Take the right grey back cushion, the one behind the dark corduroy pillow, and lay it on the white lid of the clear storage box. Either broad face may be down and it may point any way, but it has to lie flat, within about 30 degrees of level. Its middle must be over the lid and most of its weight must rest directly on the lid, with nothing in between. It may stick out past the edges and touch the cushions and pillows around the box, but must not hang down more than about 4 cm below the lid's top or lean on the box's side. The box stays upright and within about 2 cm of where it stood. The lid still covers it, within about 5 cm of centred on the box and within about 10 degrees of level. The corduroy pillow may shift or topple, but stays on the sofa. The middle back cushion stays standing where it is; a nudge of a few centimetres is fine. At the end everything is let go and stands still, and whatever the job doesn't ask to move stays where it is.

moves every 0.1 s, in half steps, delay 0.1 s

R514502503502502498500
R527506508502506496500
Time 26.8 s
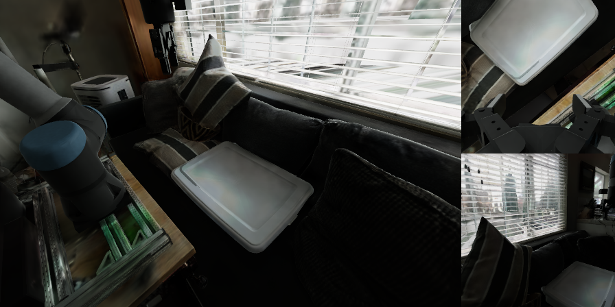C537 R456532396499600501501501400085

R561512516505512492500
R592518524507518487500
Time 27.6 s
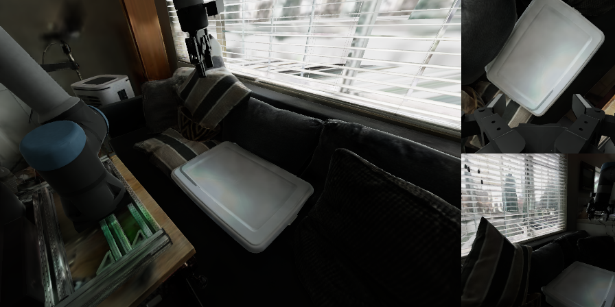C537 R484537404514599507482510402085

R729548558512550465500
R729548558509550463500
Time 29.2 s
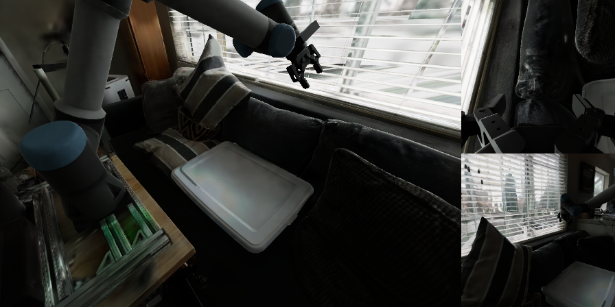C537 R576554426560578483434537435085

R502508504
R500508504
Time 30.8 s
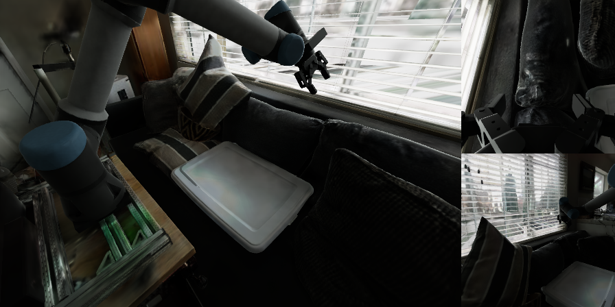C537 R583560425560577480433536436085

R669592428484512495500
R675596425484514495500
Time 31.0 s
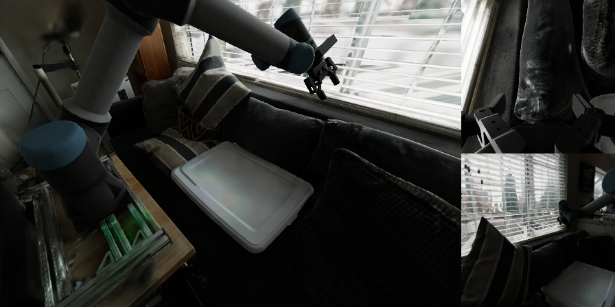C537 R594566421561576476431535436085

R677598423482514495500
R663592426484512495500
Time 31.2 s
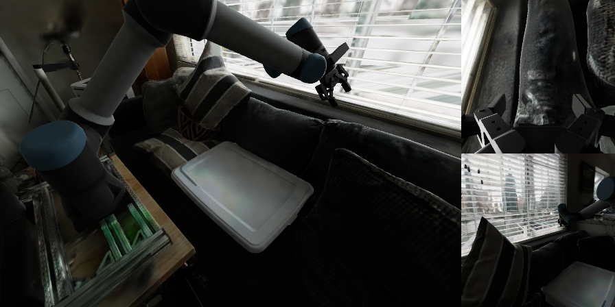C537 R604571417561574472430533437085

R650586431484510497500
R620570443488508497500
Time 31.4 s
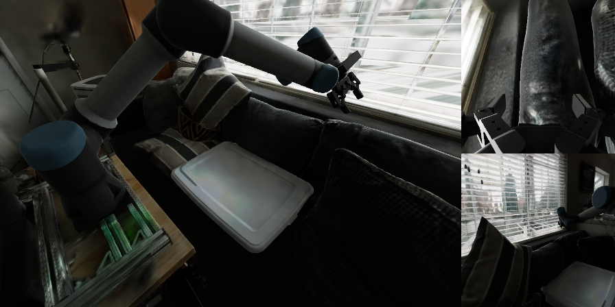C537 R612576414561573468429532437085

R595556453490506499500
R562538468494506498500
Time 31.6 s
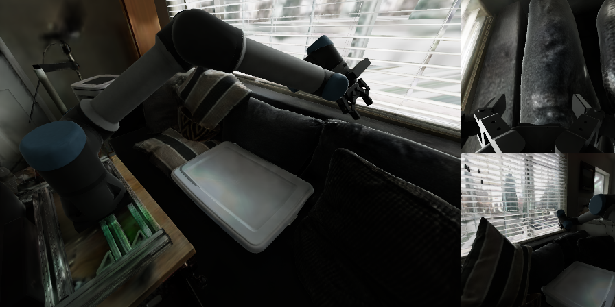C537 R622581409561571464428530438085

R538524477
R521514484
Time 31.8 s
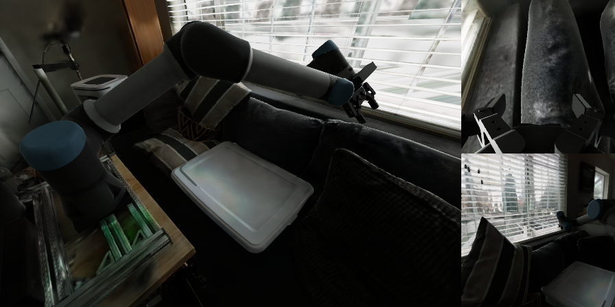C537 R627584408560570463427530438085

R511506487
R505504490
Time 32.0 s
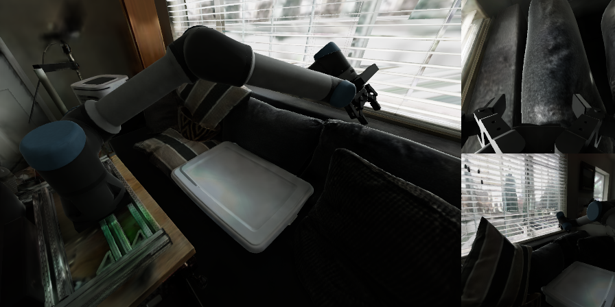C537 R628585407560570462427529438085

R503502492
R503502492
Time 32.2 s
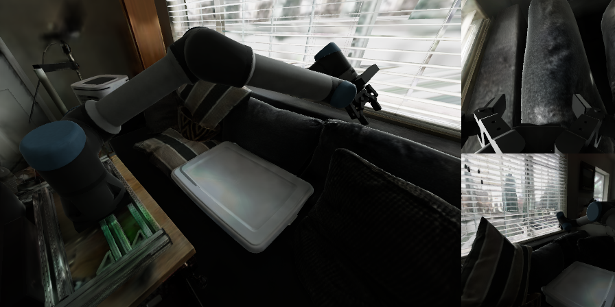C537 R628585407560570462427529438085

R502500494
R502500498
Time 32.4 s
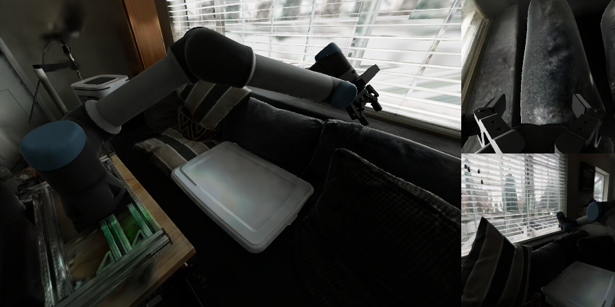C537 R628585406560570461427529439085

hold
hold
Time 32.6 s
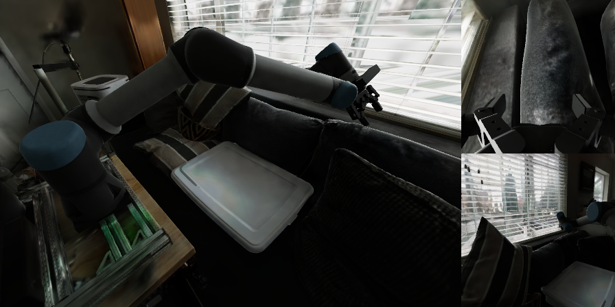C537 R629585406560570461427529439085

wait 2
R504512498
R510522495
R523550488500498500500
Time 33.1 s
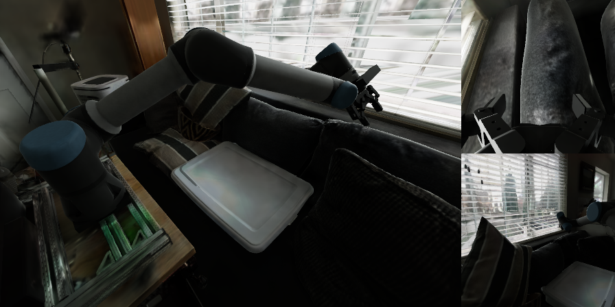C537 R629585406560570461426529439085

R537572483
R548590477500496500500
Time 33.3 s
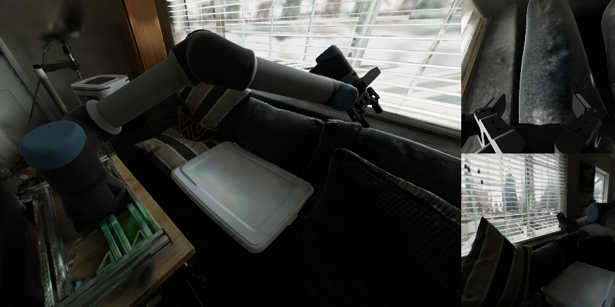C537 R629587405560570461426529439085

R556600472
R554592472
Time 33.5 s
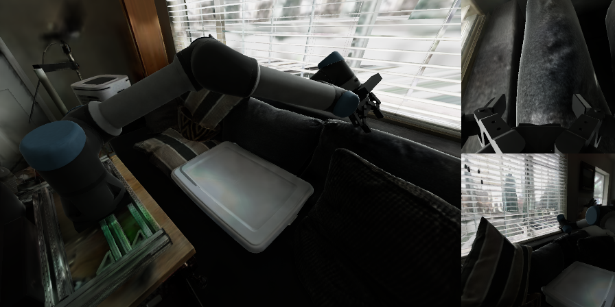C537 R632592404560570462427529438085

R550580472
R546566475
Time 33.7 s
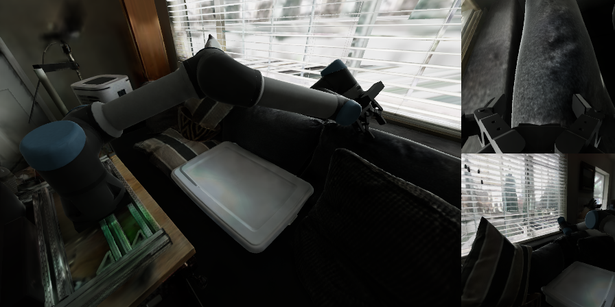C537 R635598403560570462427529438085

R542556475
R538548477
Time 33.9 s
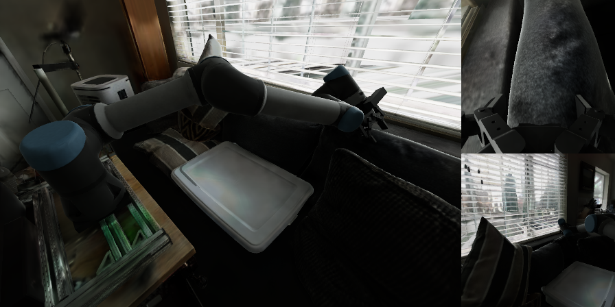C537 R639603401561570462427529438085

R534542478
R525530484500498500460
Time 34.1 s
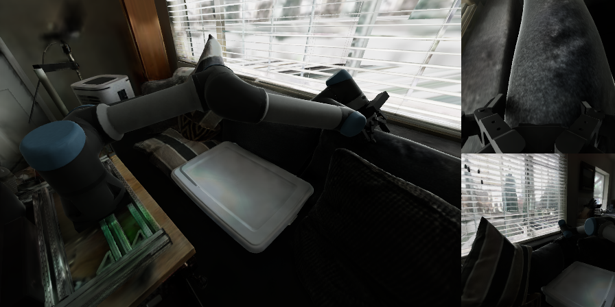C537 R641606399561570462427529438085

R517520489500498500460
R510514493500498500460
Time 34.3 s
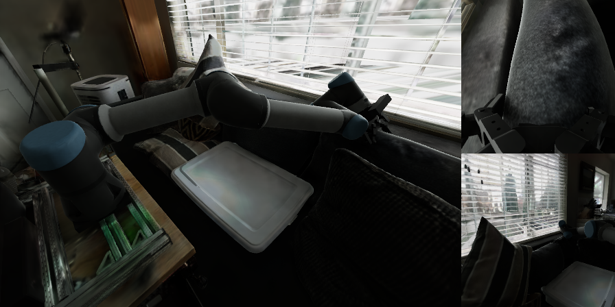C537 R643608398561570462428529438085

R504510496
R502508498500500500460
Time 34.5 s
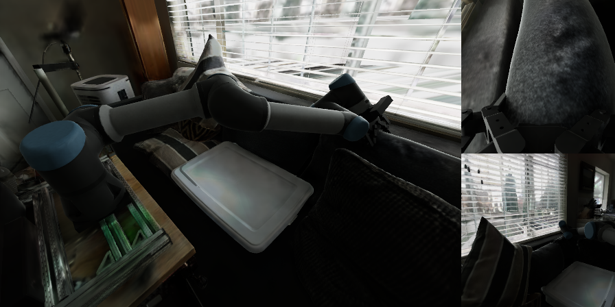C537 R644609398561570462428530437066

R500506500500500500460
R500504498500500500460
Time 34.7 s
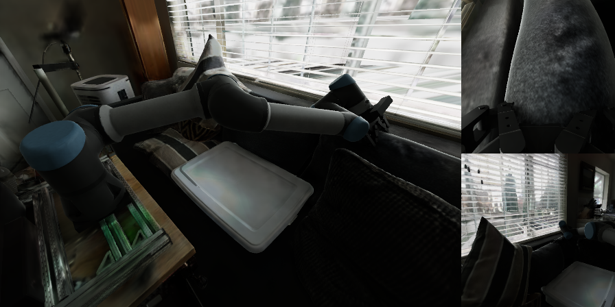C537 R644609398561570463428530437047

R500504498500500502460
R498504498500500502460
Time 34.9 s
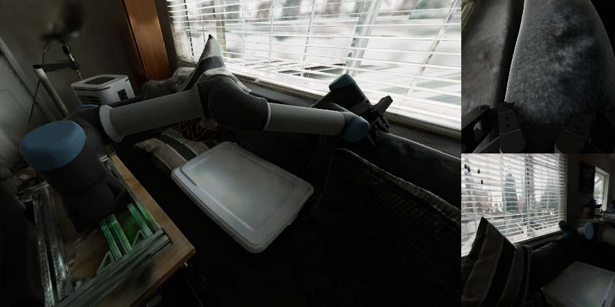C537 R644609398561570463428530437045

R498504498500500502460
R498506498
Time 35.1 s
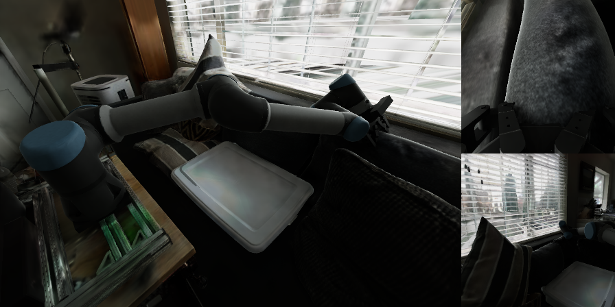C537 R644609398561570463428530437044

R498506498
R498504498
R498504498
R498504498
R498504498
R498504498
R500498498498502498490
R500490496496502496490
R500476494491504491490
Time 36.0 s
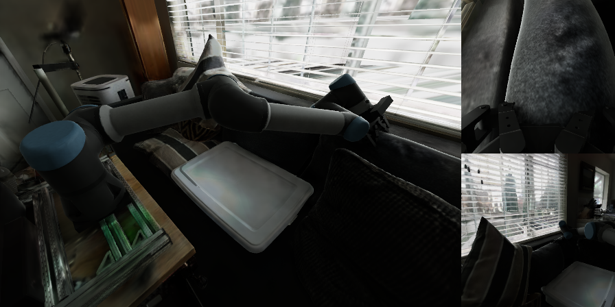C537 R644609398561570463428530437044

R502460494487506485490
R503438492482508479490
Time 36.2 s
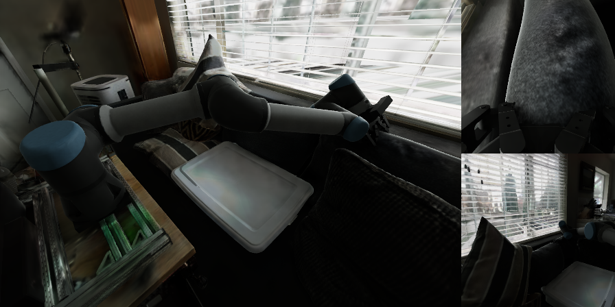C537 R644608397561569462428529437044

R503416492480510475490
R505388490482510475460
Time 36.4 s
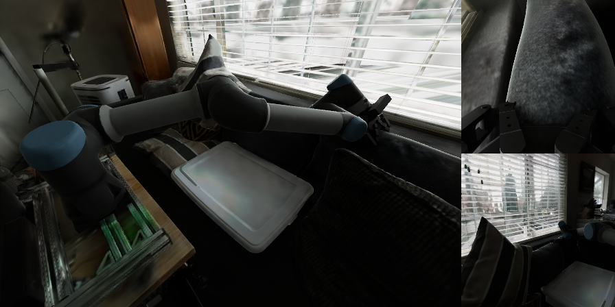C537 R644606396563565458428529437041

R505366488484510473460
R505348486488508475463
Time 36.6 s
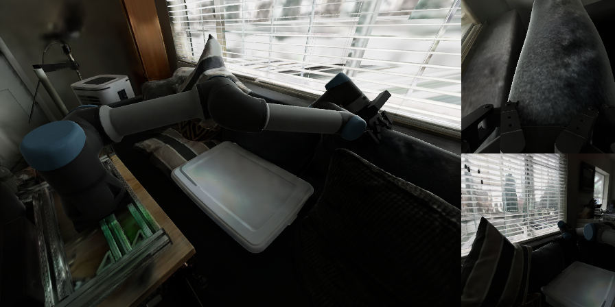C537 R644602395565560454428530438036

R503330486490508475465
R503306482494506476466
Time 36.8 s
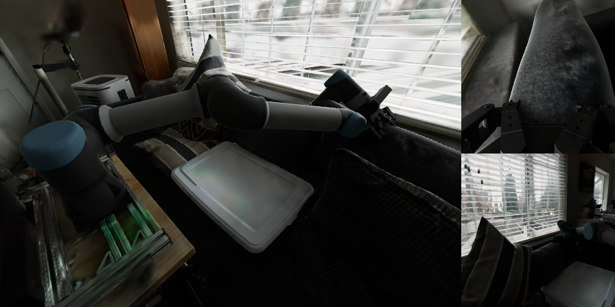C537 R644598394566557451428531438034

R501290480499504480466
R496276476503502482490
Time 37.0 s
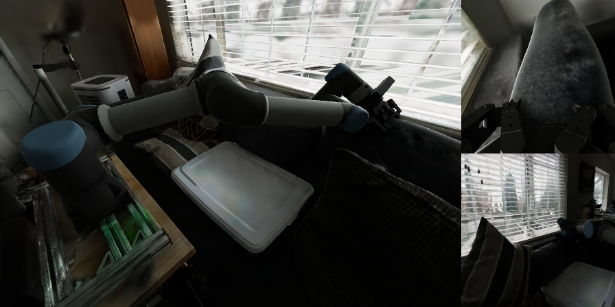C537 R645587393568553449428533438034

R492264472507502481490
R484254467509502481490
